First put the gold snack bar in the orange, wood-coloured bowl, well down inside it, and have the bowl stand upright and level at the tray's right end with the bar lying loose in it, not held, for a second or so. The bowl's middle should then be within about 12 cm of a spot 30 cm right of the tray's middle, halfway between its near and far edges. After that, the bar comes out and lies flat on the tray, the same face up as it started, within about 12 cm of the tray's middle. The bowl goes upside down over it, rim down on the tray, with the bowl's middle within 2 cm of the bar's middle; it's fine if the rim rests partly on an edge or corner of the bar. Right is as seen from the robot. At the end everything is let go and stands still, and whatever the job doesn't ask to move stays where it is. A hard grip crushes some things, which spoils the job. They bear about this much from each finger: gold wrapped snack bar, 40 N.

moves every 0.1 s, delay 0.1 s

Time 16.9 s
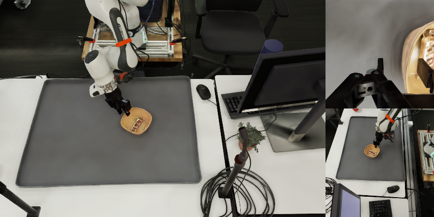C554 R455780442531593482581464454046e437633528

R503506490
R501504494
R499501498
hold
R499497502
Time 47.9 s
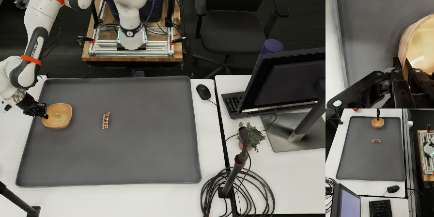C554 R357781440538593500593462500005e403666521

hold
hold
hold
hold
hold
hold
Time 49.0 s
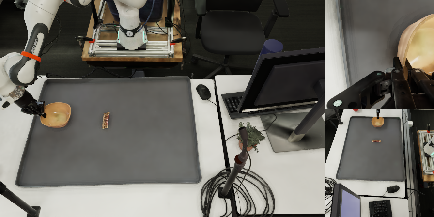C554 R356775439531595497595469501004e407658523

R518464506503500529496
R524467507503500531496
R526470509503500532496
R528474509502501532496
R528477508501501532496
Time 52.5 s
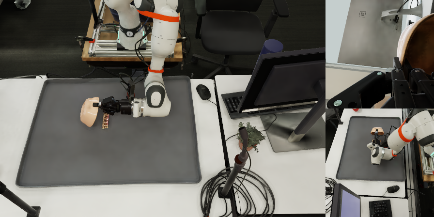C554 R420758441401486497486599504004e497670511

R509499493496500504496
R507500494497500503496
R504501495
R502500497
hold
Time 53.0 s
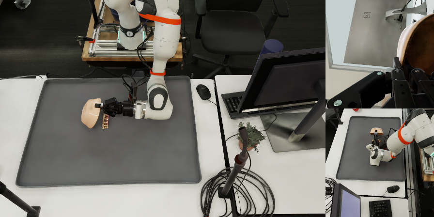C554 R422759440402483497483599501004e498673511

R499498500
R498497501
R498497501
R498498501
R499498501
R499499501
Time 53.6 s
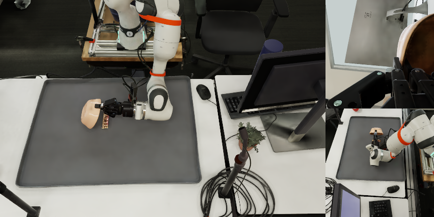C554 R422759439402482497482598500004e498674511

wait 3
R498502502
R496505502
R496508502
R495510501
R495511501
R495512500
R498513500
R501513500500499498496
R505515500500499497496
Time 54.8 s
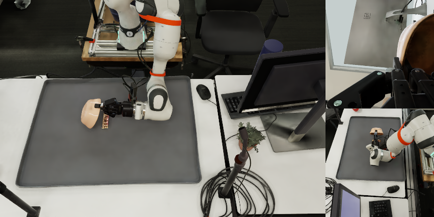C554 R422759440401483498483599500004e498674511

R508516500500499496496
R511515499500499493514
R513514499500499490506
R516515499500499486513
R517512499500500483500
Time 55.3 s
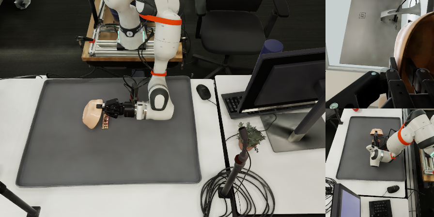C554 R425763440401489497489599500011e498672511

R513510501501500482515
R510510502502500480509
R506512504503500479519
R503514505503500478511
R499515505503500478524
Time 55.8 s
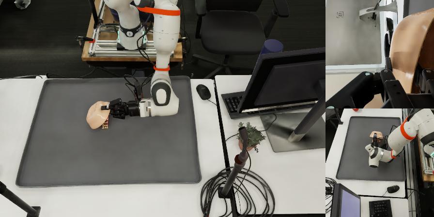C554 R430766439400509497509600499037e495664513

R496516506503500478515
R495517506504500478528
R495519506504500478516
R497521505504500479528
R499522505503500479515
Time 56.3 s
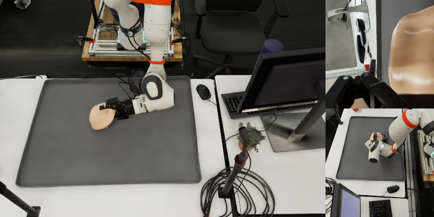C554 R428771439406533497533594499067e488654514

R501522504503500479517
R503522504503499480505
R503519504503499481500
R503517504503499483500
R503513504503499485500
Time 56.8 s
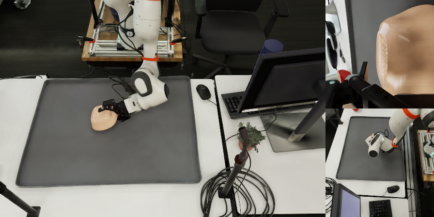C554 R428778439415553498553585499084e481650514

R503511504503499488500
R506507504503499491500
R509505504503499494500
R514503503502499496500
R517502503502498497500
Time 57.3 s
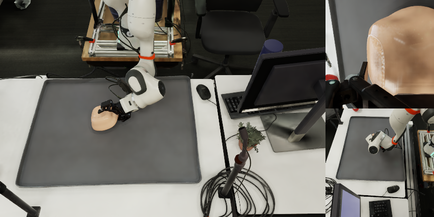C554 R429781440420560498560580499084e477648515

R519501502502498497500
R520500502502499498500
R523498502
R525496502
R529491501
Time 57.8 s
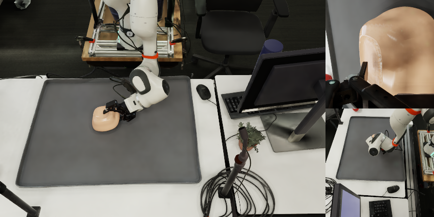C554 R436782441422562498563578500084e479647516

R532486499
R535472498
R535459498
R534450498
R532446499
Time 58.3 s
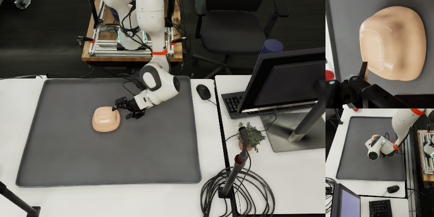C554 R448773441421562498562579500084e481644519

R522461500
R512477500
R504492501
R499500502503499500500
R499502501
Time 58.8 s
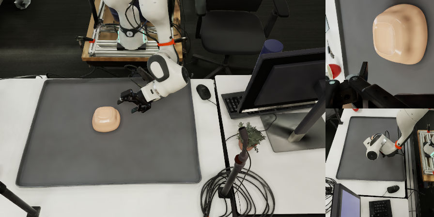C554 R454763440422562498562578500084e481639524

hold
hold
hold
hold
hold
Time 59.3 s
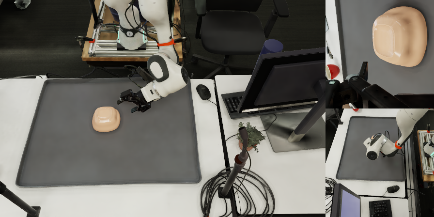C554 R454764441422562499562578502084e480639524

hold
R501500498
R501500498
R501499498
R501499498
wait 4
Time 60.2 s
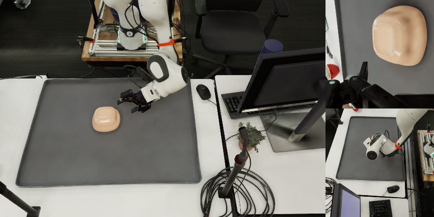C554 R454763440422562498562578502084e480639524

hold
hold
hold
hold
hold
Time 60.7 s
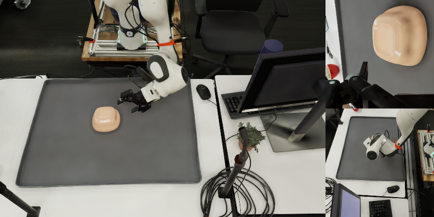C554 R454763440422562498562578502084e480639524

done
